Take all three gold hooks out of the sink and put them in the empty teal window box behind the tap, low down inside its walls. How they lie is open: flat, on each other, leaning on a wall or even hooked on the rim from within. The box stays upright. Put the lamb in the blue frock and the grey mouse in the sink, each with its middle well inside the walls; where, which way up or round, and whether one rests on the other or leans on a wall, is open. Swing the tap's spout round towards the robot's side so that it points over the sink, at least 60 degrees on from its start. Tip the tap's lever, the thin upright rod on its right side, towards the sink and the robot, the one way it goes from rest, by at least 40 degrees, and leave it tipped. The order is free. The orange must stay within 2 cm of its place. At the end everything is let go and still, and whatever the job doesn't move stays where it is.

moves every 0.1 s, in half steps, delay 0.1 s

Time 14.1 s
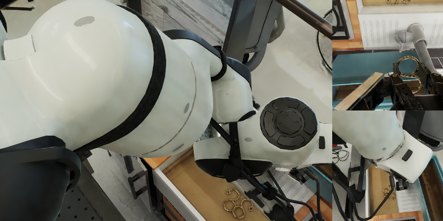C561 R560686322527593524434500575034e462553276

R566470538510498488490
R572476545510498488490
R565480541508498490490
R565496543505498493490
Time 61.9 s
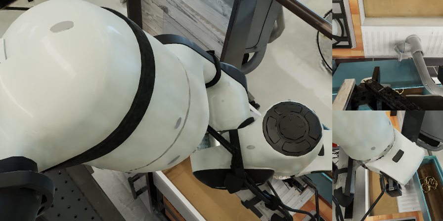C561 R552685316520596521432498573085e460548272

R444506527496506501500
R449508530496506499500
R451508532498508498500
R443512541498508498500
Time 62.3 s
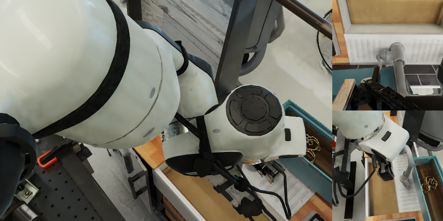C561 R541687322519596520431498573085e457546276

R457508532498508498500
R456508535498508498500
R454510537498508498500
R445512545498508498500
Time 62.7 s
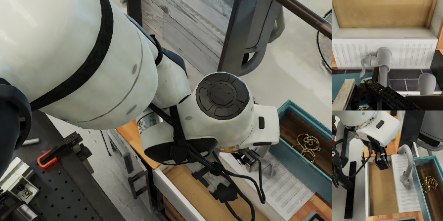C561 R533690329519596520432499573085e454546281

R462508534500508498500
R458510538500508498500
R457514541500508498500
R450518548498508498500
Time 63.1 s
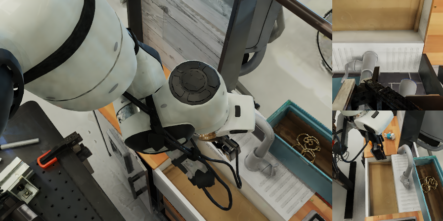C561 R525692335519596520432499573085e452546285

R464514537498506498500
R466518545500506498500
R467524551500508498500
R464530558500508498500
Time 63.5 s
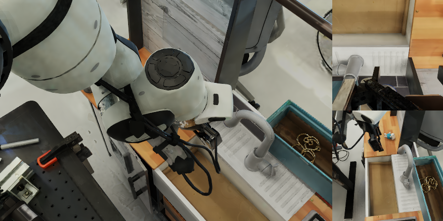C561 R515694343519596520432499573085e447546290

R476528547500508498500
R476530553499508496500
R479532559497508496500
R475534572497508496500
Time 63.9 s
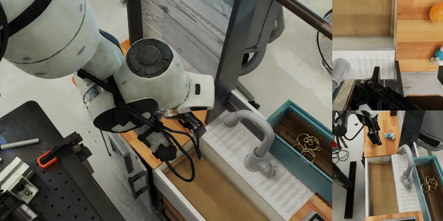C561 R507697350519596519432498574085e444547296

R489530561499508496500
R491532571501508496500
R496536576501508496500
R494538585499508496500
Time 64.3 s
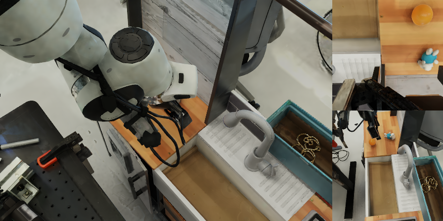C561 R500700358519596519433499574085e440550302

R501534571499506496500
R499534571500506498500
R503532569500506498500
R506530566500506498500
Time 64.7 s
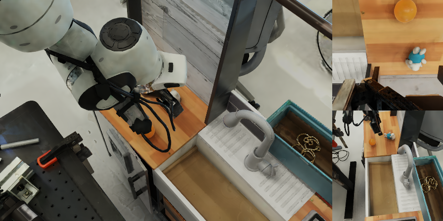C561 R496703367520596519433499574085e436554308

R505530560498506500500
R506528554498506500500
R507524548498506500500
R510522541498506500500
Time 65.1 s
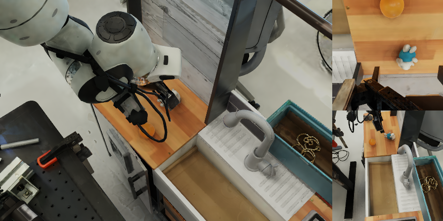C561 R494706374521596520433499575085e433558312

R511520537498506500500
R511518535498506500500
R510518533498506500500
R508518533498506500500
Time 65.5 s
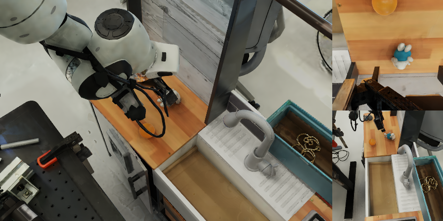C561 R493707376521596520434499575085e432560314

R508516531496506501500
R511516526
R512512522
R514512520
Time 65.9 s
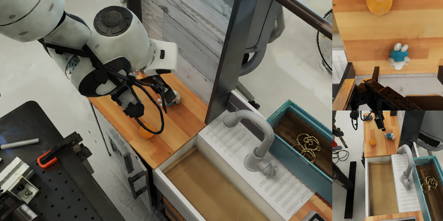C561 R492708379521596519434499575085e431561315

R516510517
R515510515
R511508516
R507506515
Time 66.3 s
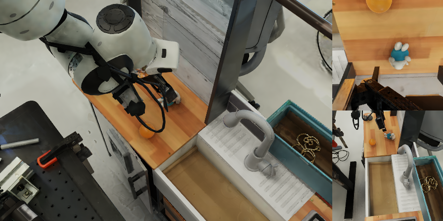C561 R493709379521596518435500576085e430562316

R504504509
R503502504
hold
R501498496
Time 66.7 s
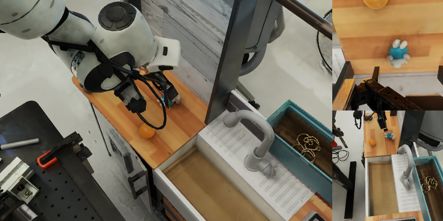C561 R494710381522596518436500577085e430564318

R499498496
R498498498
R498498498
R498498498
R498498498
R498498498
R498498498
R504520501500498502495
R511542504502498502495
R518564509
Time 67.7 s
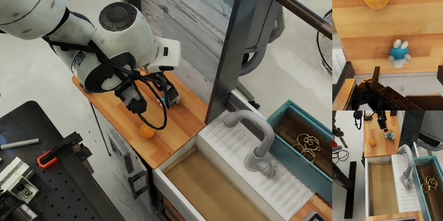C561 R494710381521596517436500577082e430565318

R525578514
R524568518
R523564522
R521554525503496495500
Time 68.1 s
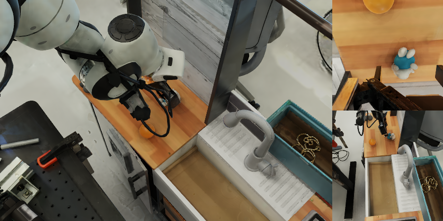C561 R496718380520597516437500578080e433570319

R519548527503496495500
R517540523503496495500
R516536521503496495500
R516530517504496497500
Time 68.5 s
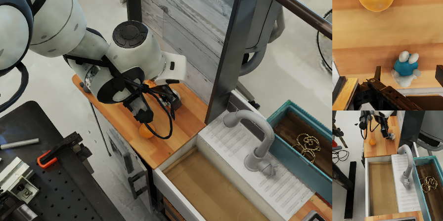C561 R497725382520597516436500577080e435577321

R515528515
R515526515
R513528516
R511528516
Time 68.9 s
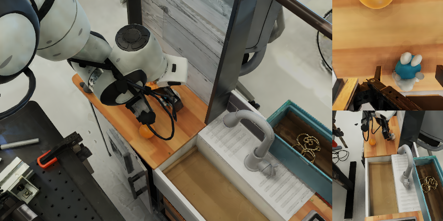C561 R498728383520597516436500577080e435581321

R509522515
R507518513
R506512511
R504508511
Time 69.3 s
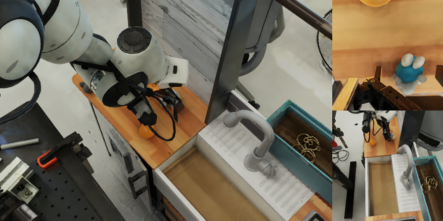C561 R499730383520597517436500577080e436583322

R504508509
R504508509
R505508507
R505506505
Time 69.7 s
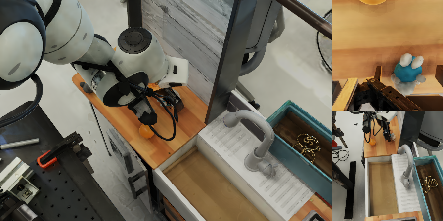C561 R499730384520596517436500577080e436584321

R505502503
hold
hold
hold
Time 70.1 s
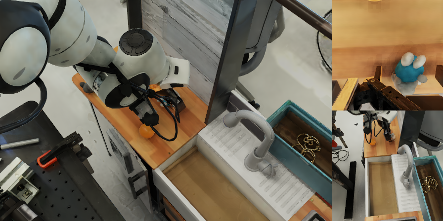C561 R500731384520596518435499576080e437585321

hold
hold
hold
R500500498500500498460
R500500498500500500460
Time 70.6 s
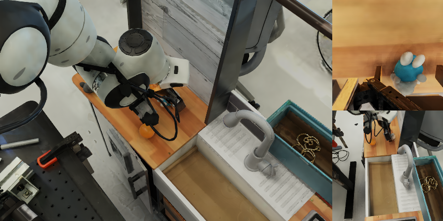C561 R500731385521596518435499576079e437585321

R498500498500500500460
R497500496500500500460
R497500496500502500460
R497500496500502500460
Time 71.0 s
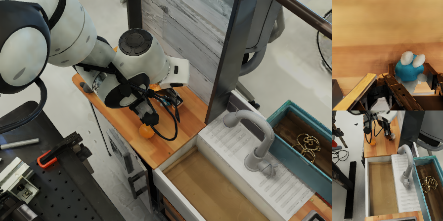C561 R500731385521596519435499576043e437585321

R497500496500502500461
R497500496500502500464
R497500496500502500464
R498500498500502500464
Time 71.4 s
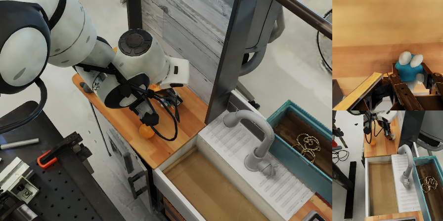C561 R500731385521596519435499576036e437585321

hold
hold
hold
hold
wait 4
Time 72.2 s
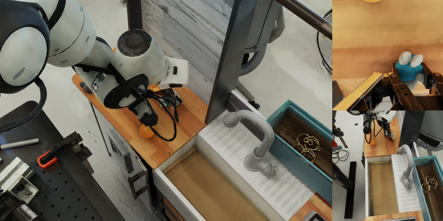C561 R499731385521596519436499577036e437584321

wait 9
R495472493
R488448488
R484416468
R483390452496498503490
R498406427495498507490
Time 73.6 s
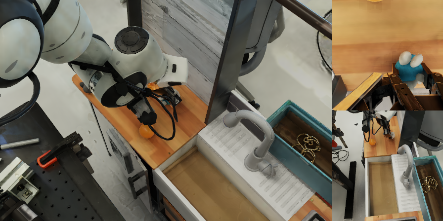C561 R499728384522596519436500577036e436582321

R512430410494498509490
R523456398492496512490
R517478417494496511490
R518488423494494511490
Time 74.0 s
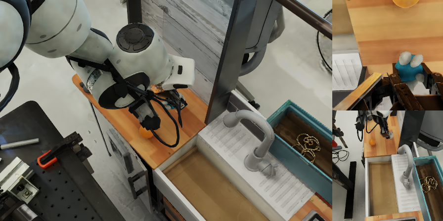C561 R503717372522596516438501578036e438569316

R517490430494494513490
R521490427494492513490
R516490442496492513490
R519488439496492513490
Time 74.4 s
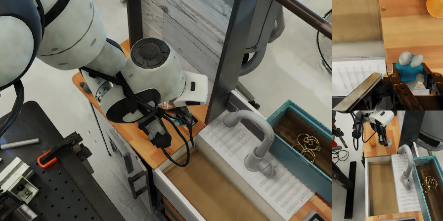C561 R509717360520597513438502578036e443566311

R523488437496492513490
R527488428497492515490
R519488441498494513490
R521488439498494513490
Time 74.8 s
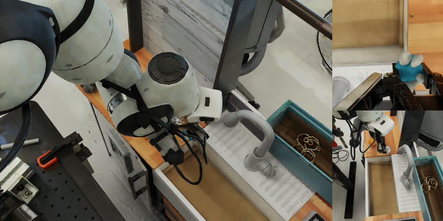C561 R514717350518598511438503578036e448565306

R523486437496492513490
R526488432496492513490
R520486445498492513490
R525486440498494513490
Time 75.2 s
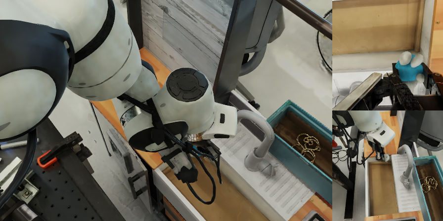C561 R519717339515599509438502578036e453563301

R527488438498494513490
R532488431496492513490
R524488445498492513490
R528500444498492511490
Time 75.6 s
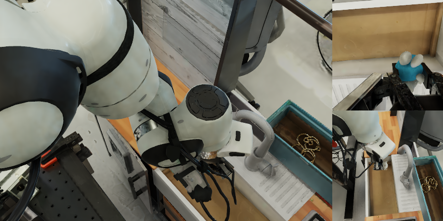C561 R525717327511599506438502578036e458562295

R532514443498494511490
R538526440498494511490
R533524457498494511490
R529550472500492508490
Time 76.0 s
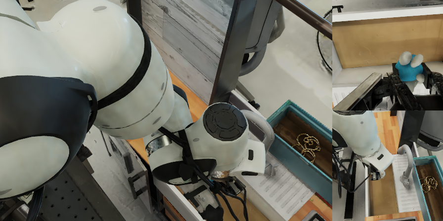C561 R529718317508600504438502578036e461563290

R524574485499492506490
R521594492501492506490
R519610503501494506490
R520614508503494504490
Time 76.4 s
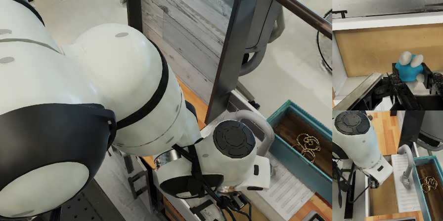C561 R530726311505600502437501578036e465569289

R523608514504494501490
R524582518504494499490
R524570518506494499490
R524560518506494499490
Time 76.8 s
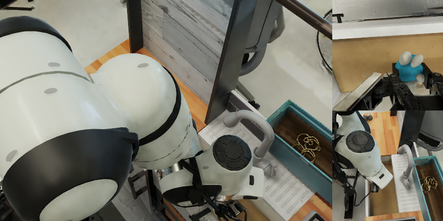C561 R530739311503600501437501578036e469580290

R523554516506496499490
R523548514506496499490
R521544514506496499490
R519540515506496499490
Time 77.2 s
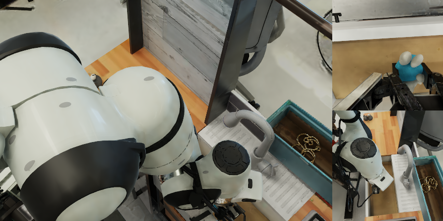C561 R530745311503600502437501578036e470586290

R519536515506496499490
R519534515506496499490
R517532515506496499490
R517532513506496499490
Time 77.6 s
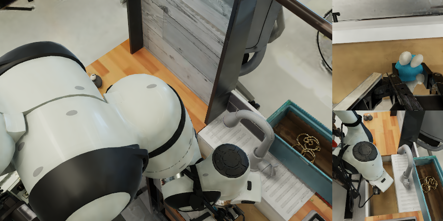C561 R531749311503600502437501578037e470590290

R517526513506496499490
R517520513506496499490
R517514513506496499490
R515512513504496499490
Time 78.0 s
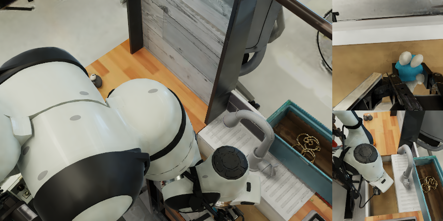C561 R531751311504600502437501578037e471592290

R512510510
R509508504
R503506504
hold
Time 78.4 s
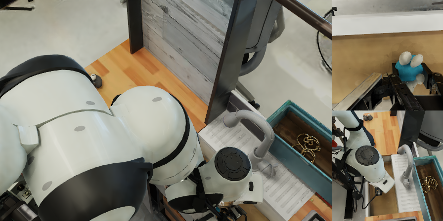C561 R533752312504600504436500577037e471594289

hold
R496498501
R498496498
R498496498
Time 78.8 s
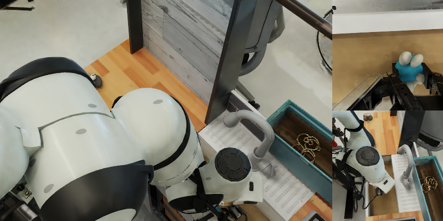C561 R533753313504600504436500577037e472595288

R498496498
R498496498
R498496498
R498496498
R498496498
R498496498500500500535
R498496498500500500535
R498496498500500500535
R498496498500500500527
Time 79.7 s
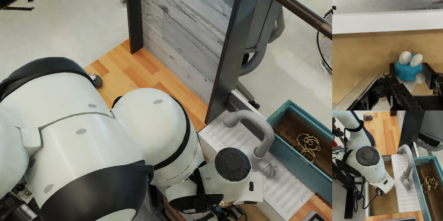C561 R533753313504600504436500577049e472595288

R498496498500500500518
R498498498500500500508
R498498498
R498498498
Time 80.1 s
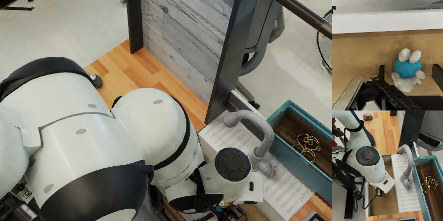C561 R533753313504600504436500577071e472594288

R498498498
R498498498
R498498498
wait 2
R498474498
R500448500
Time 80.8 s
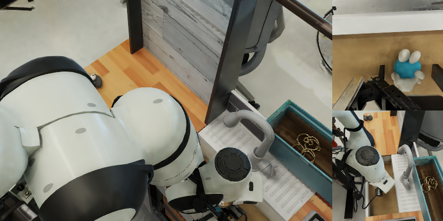C561 R533752313504600504436500577071e472593288

R500406500
R500372500
R479350506
R458342512498498502500
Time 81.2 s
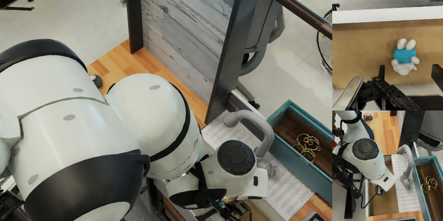C561 R534741314506600505436500577071e470584288

R431372523497498505500
R414404530495498505500
R407434534495500505500
R429462522494502503500
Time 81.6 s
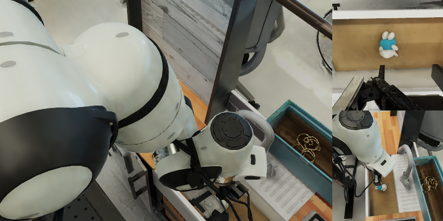C561 R529723318505600506433499575071e465567288

R433470525
R438472528496504501500
R433470535
R449474532
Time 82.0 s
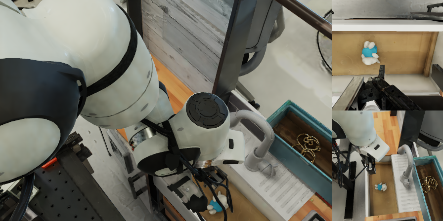C561 R516719323502600503432499573071e458560292

R448472536500504498500
R449472540
R441472546500504498500
R456476539
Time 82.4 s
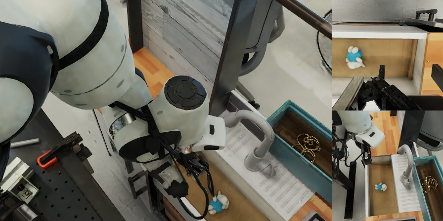C561 R506715328500600502431499572071e453556295

R454478545
R452480548499504496500
R445480555
R458482547499504496500
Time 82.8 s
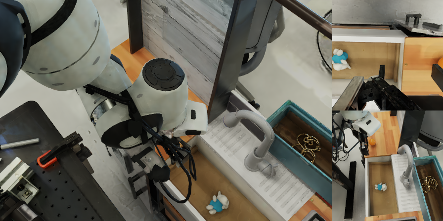C561 R495712336500600502430499571071e446552299

R457484551501506496500
R457486555501506496500
R453486562502506498500
R463488554501506496500
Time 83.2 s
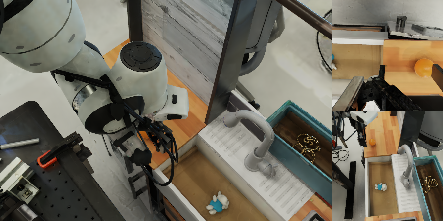C561 R487711342500600501429499571071e441551302

R462490558
R459492563500506498500
R454494570
R465496562
